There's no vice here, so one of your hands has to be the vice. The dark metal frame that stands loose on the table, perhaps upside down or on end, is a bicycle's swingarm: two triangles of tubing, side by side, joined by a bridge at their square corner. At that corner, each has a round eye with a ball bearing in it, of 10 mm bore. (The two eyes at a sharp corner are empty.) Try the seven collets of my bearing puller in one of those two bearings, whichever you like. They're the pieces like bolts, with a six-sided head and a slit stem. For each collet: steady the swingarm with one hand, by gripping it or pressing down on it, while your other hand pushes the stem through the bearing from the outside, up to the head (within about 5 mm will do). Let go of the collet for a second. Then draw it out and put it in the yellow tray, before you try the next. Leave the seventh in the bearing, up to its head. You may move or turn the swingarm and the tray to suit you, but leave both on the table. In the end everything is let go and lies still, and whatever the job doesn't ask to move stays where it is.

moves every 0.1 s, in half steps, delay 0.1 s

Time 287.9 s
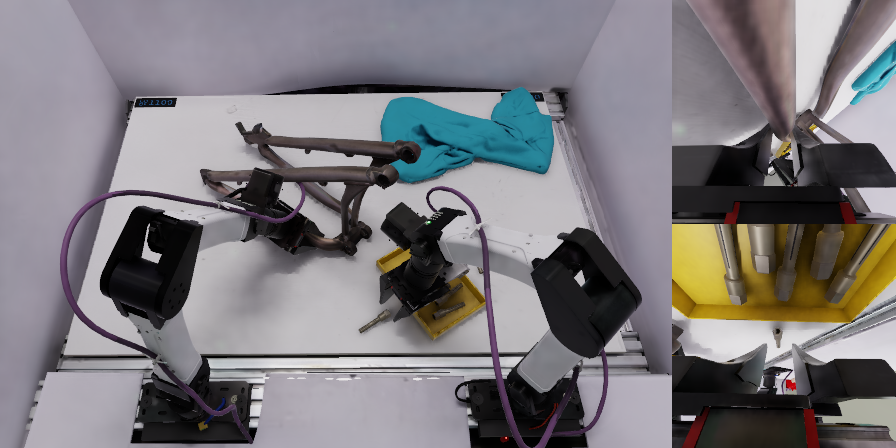C559 R523729338487599491555500416042 L484733379543583534552446566028

R493496506499506502500
R493496506
R493496506
R495498505
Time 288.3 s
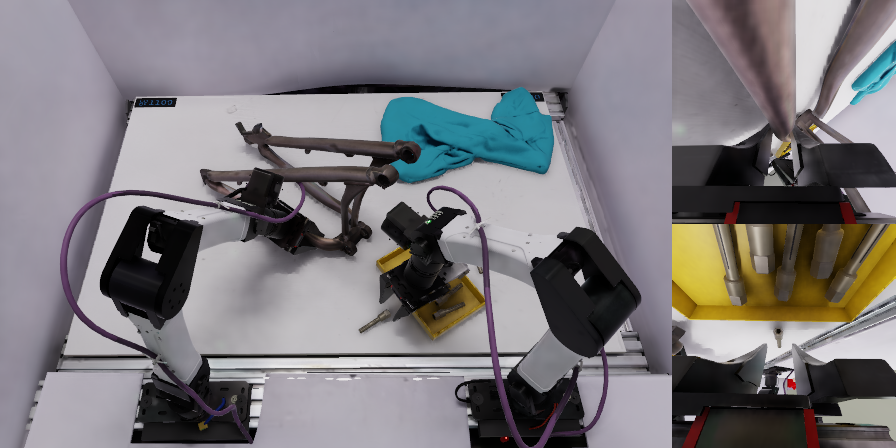C559 R522729338486599491554500416042 L484733379543583534552446566028

R495498503
hold
hold
hold
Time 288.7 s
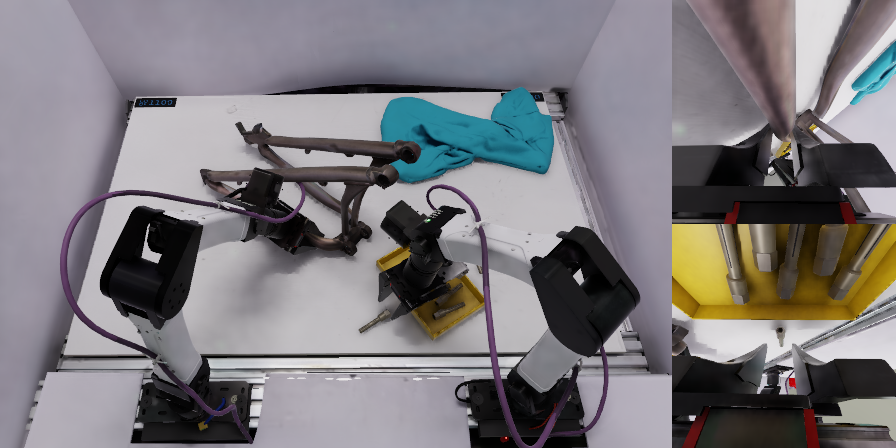C559 R522729338486599491552500415042 L484733379543583534552446566028

hold
R500512500
R500522500
R500530500
R501528498
R505528495
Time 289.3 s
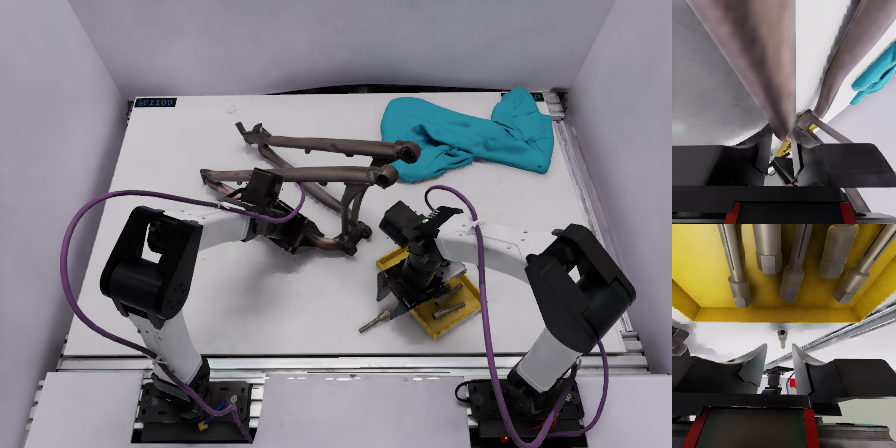C559 R521730339485599491552500415042 L484733379543583534552446566028

R508530492
R508532492
R510532489
R508530492
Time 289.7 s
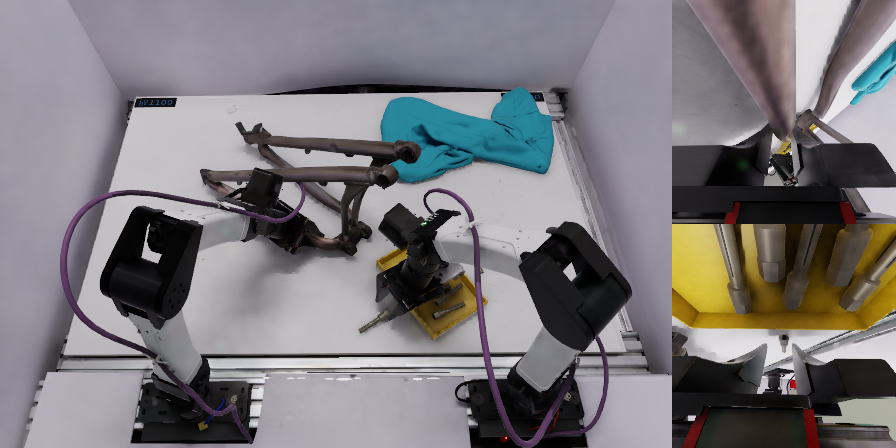C559 R521733340485599492552501415042 L484733379543583534552446566028

R508528492
R508524492
R510520489
R510516489
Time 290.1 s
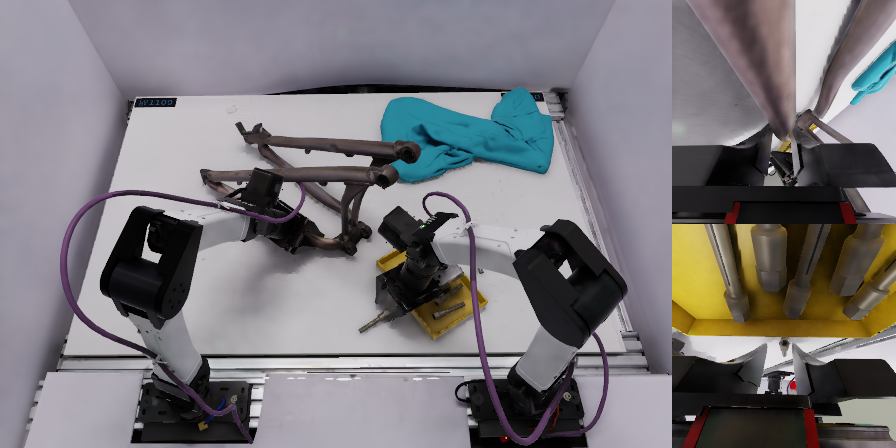C559 R521735340485599492552501415042 L484733379543583534552446566028

R510514489
R512514489
R512514489
R510510489
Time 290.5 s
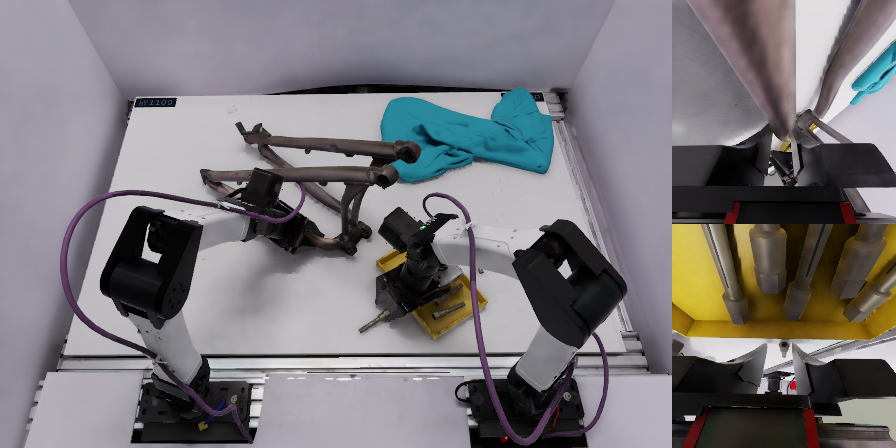C559 R521736339485599492552501415042 L484733379543583534552446566028

R505504495
hold
hold
hold
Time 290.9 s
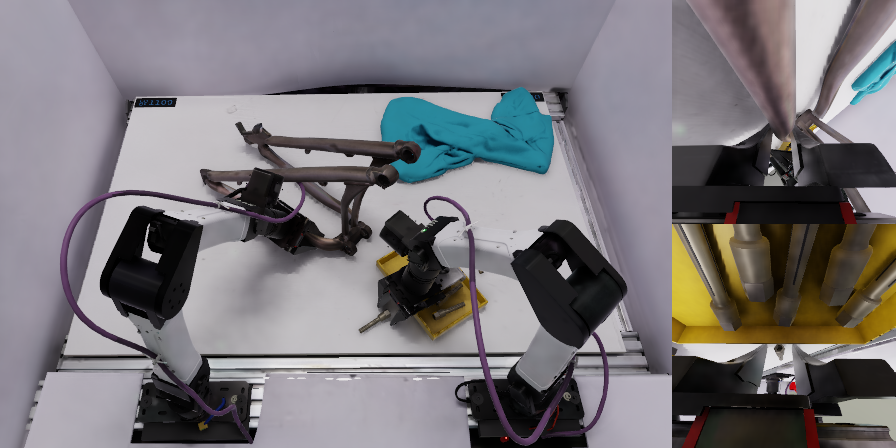C559 R522737338486599491552500415042 L484733379543583534552446566028

R500500500500500500460
R500500500500500500460
R500500500500500500472
R500500500500500500484
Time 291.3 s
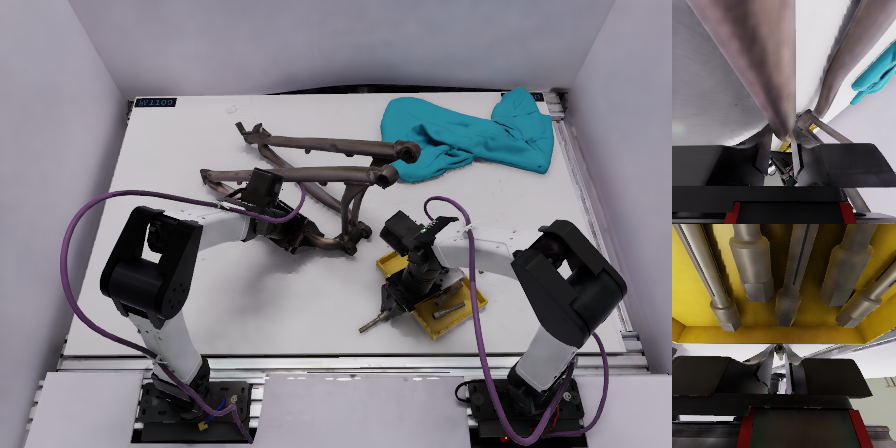C559 R522737338486599491552500415017 L484733379543583534552446566028

R500500500500500500484
R500500500500500500484
R500490500
R500482500
R501468496500494500490
R502456491502488501490
R500450484508472506490
R495448481514458513490
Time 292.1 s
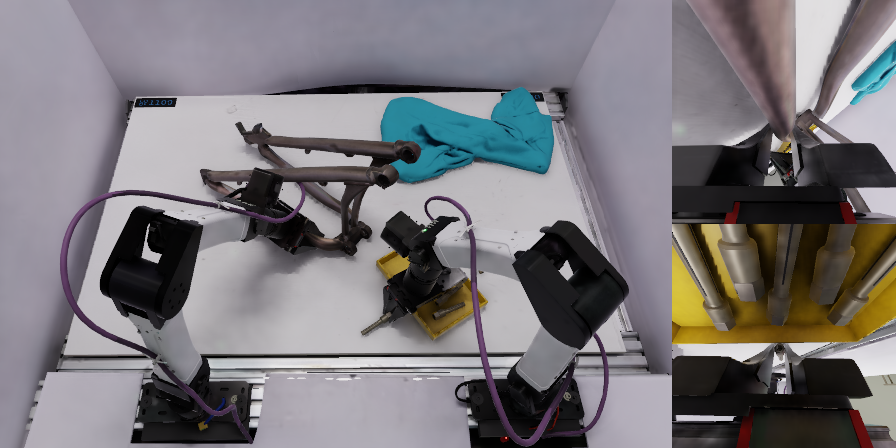C559 R523736337487599489554498416017 L484733379543583534552446566028

R493456479516448514490
R493468473516442514490
R494480469516438513490
R495486466515436511490
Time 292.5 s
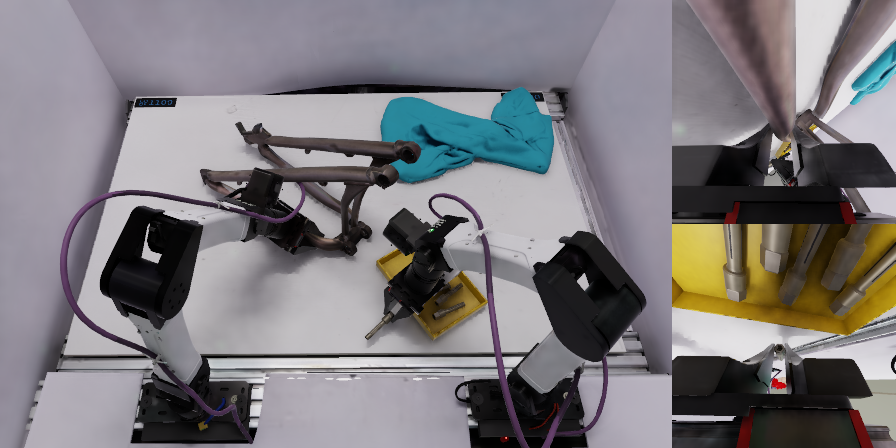C559 R523731335483598493569507428017 L484733379543583534552446566028

R493486471515436511490
R489484474518436512490
R488484478518436512490
R487482483519436512490
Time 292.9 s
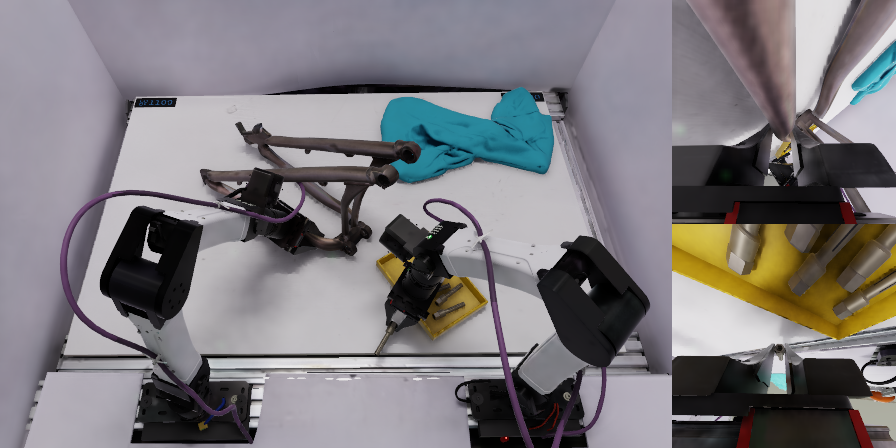C559 R523731330483598493586511450017 L484733379543583534552446566028

R486480487519436512490
R485478489521436511490
R481476497523436511490
R478472502525436510490
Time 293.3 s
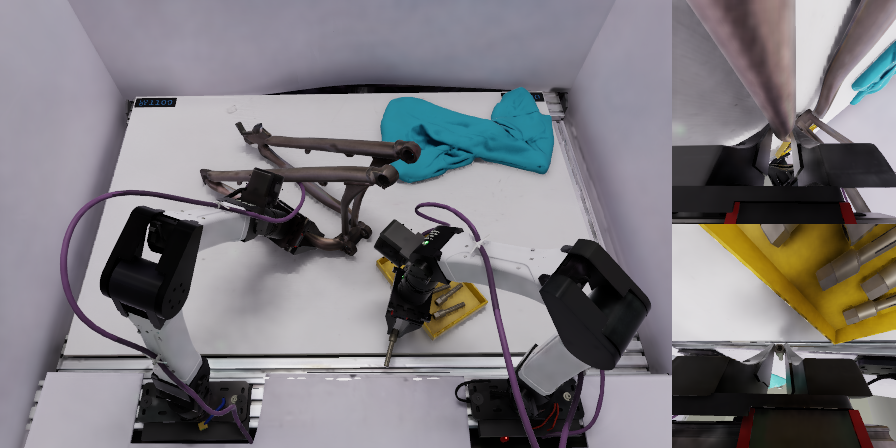C559 R523730327482598493596516476017 L484733379543583534552446566028

R473468509525436508490
R470464514525436508490
R471462518526438506490
R477468514523438502490
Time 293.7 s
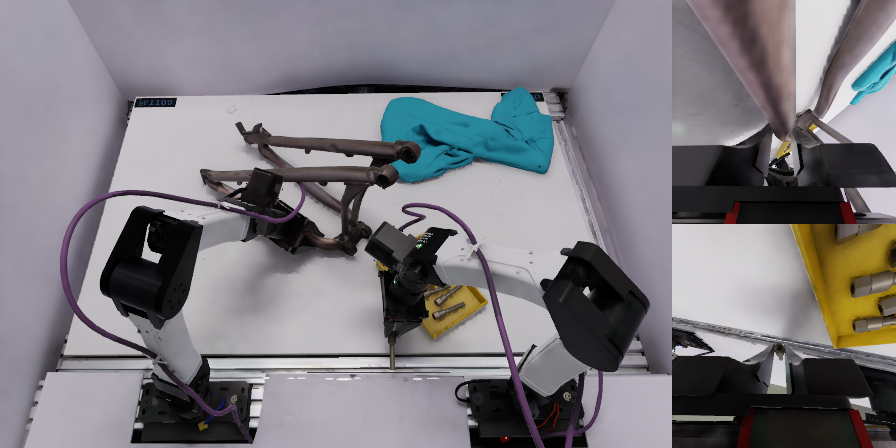C559 R521728326480598496598521504017 L484733379543583534552446566028

R481474513522438498490
R481476513522438496490
R479476516522436496490
R479476516522436496490
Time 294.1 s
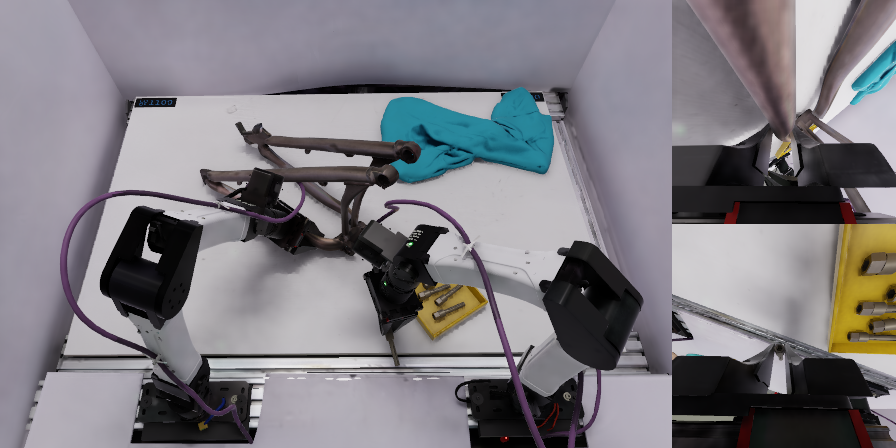C559 R518725327480598498593519532017 L484733379543583534552446566028

R478474518522436496490
R478476518521438495490
R478476518521438495490
R476476520521438495490
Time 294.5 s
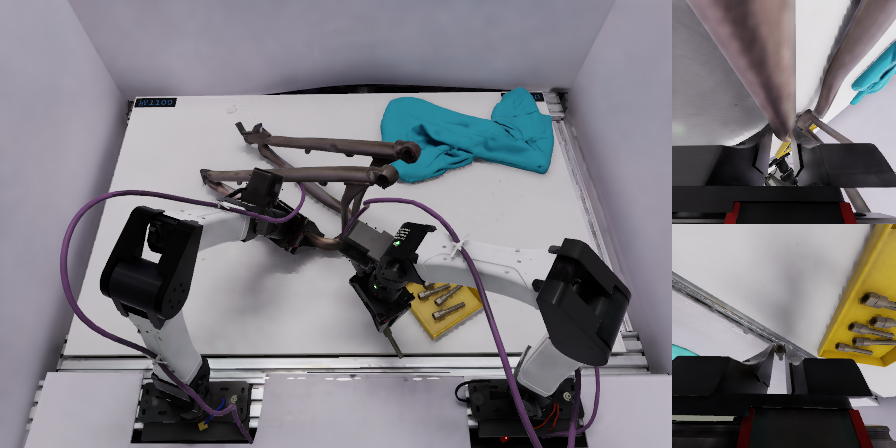C559 R516723328482598500581515557017 L484733379543583534552446566028

R476478520521436495490
R477478522521436495490
R474478521521436493490
R474478521521436493490
